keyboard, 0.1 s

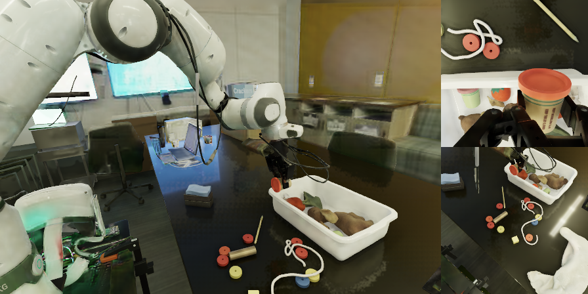R 193 368 695, 12 99 -4, -34 8 94, 43. Camera 555, -2 30 95, 100 7 0

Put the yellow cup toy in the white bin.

> d14 w1 q1 x40
